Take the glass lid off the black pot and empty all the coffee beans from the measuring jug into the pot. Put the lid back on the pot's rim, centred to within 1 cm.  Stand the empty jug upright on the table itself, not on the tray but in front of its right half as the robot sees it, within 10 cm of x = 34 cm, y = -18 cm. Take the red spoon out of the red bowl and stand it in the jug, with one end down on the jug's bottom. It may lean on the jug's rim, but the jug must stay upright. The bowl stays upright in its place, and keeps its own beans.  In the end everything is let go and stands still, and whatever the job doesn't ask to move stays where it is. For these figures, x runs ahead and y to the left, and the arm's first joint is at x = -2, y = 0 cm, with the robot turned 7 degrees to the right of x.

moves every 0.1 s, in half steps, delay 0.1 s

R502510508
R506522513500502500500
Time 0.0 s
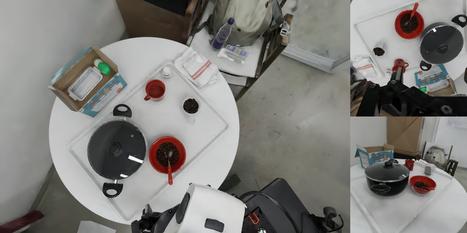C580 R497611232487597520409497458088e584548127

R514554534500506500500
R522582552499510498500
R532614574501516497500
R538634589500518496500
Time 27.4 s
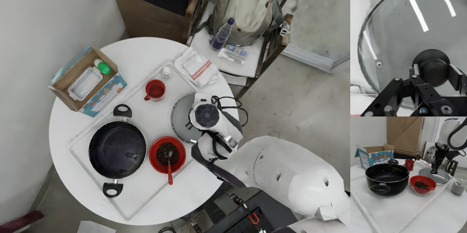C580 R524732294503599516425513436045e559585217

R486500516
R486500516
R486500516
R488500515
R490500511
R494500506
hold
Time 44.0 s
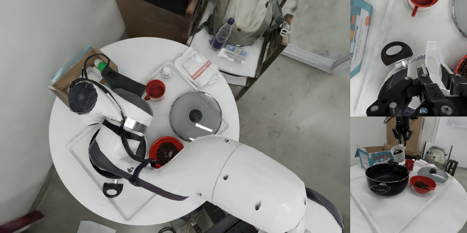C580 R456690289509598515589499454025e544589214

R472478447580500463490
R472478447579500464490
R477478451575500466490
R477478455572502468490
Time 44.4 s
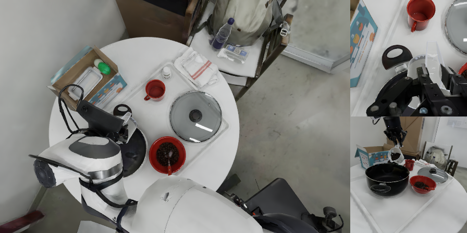C580 R451689279527583548589498455025e532582203

R475482459568500470490
R470484459566500474490
R464492461564500475490
R460502461561498477490
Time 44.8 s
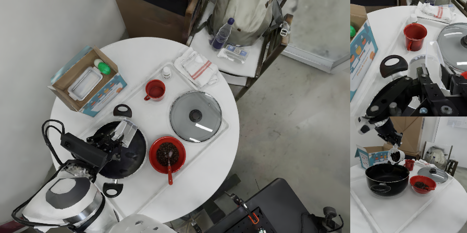C580 R449687270539559571589497454025e520583194

R456508463560498475490
R450512465559498478490
R448514464559498478490
R444518462559498478490
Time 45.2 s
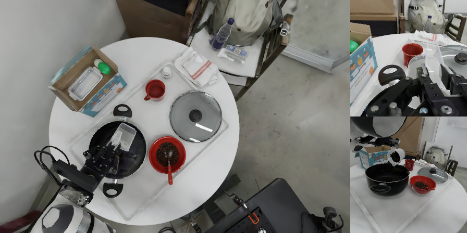C580 R447686263545533583588496454025e509591186

R444520459561498477490
R443524457562498478490
R448524464553498484490
R453522470545498486490
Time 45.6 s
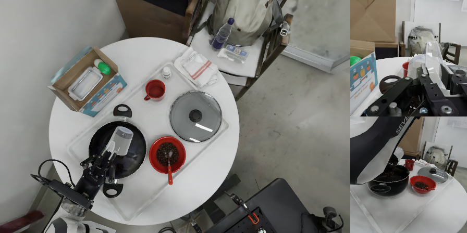C580 R443688256547505588588496453025e499605178

R463516485532498495490
R471510494521498499490
R477506500514498501490
R479502501511498503490
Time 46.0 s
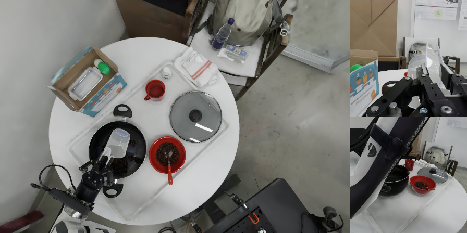C580 R440690253547492588588497453025e495616173

R480502498510498501490
R481506495509496499490
R485510495507498500490
R488510496
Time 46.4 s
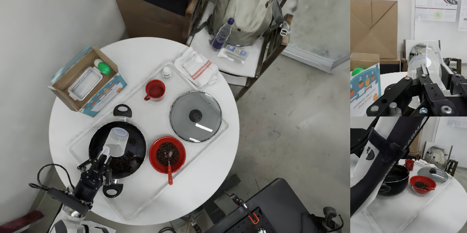C580 R439689254546489588589499453025e494618173

R492504498
R496500500
R498496501
R501496502
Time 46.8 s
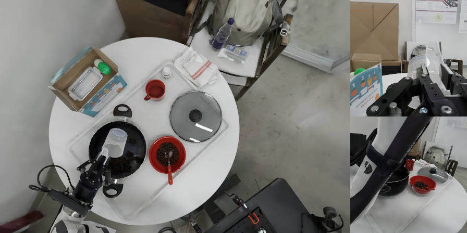C580 R438691253546487588589500454025e494622172

hold
hold
hold
hold
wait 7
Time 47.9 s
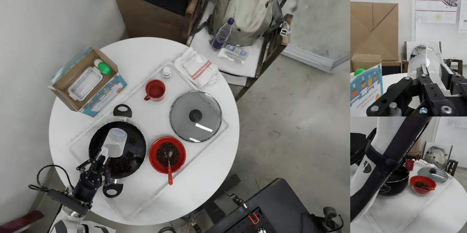C580 R438691253546488588589500454025e494622172

hold
hold
hold
hold
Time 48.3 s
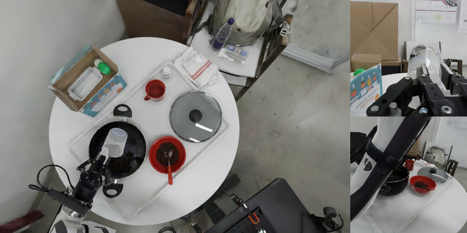C580 R438690253546488588589500453025e494621172

hold
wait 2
R514502501493500507490
R529502501486500511490
R565496502469504526490
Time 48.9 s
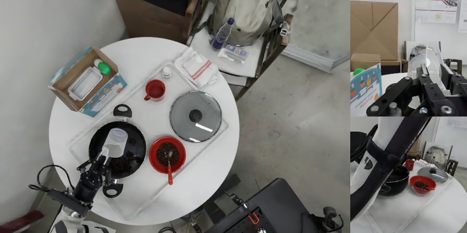C580 R439690253546489588588499453025e495618173

R596488504457506538490
R632476506444508551490
R661468502438508559490
R685466499433508562490
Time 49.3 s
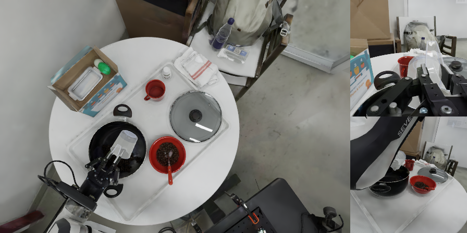C580 R449691255550516585586503449025e503600180

R707474490431508559490
R726492479430508557490
R734506472431508556490
R723510474434508557490
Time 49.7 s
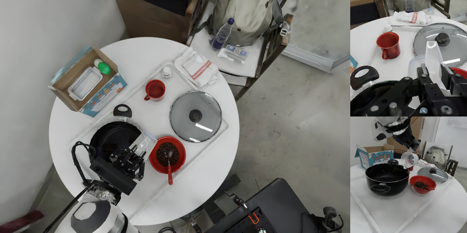C580 R474688258542560568581510442025e531568186

R709504477437510558490
R696502483438510557490
R673502488444510553490
R621496494461506540490
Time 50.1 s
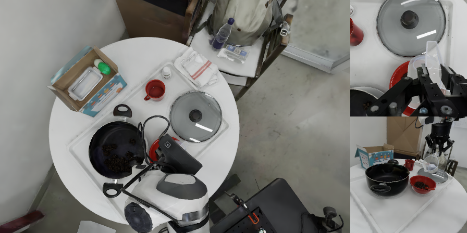C580 R506692255524590537574508433025e555553179

R593500502469504533490
R566502504476502529490
R571506508471502529490
R572506514473502528490
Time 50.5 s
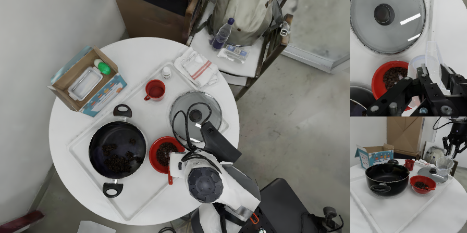C580 R523693254508598517570507429025e563550174

R594508520468504532490
R579506517475504527490
R604510516464504536490
R614528517457504541490
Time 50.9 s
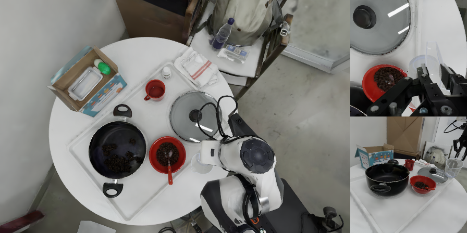C580 R538696254494600501566505425025e567550175

R628546525449506547490
R608590535460504538490
R580630538471502529490
R533654534481500519490
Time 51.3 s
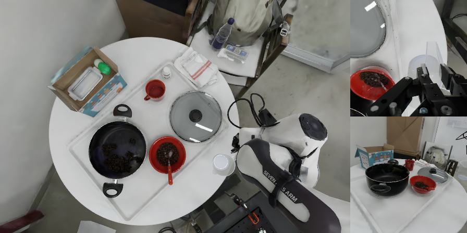C580 R558701253477595481563500423025e575554184

R499662529488500512490
R487638532495500508490
R491614531
R495580531
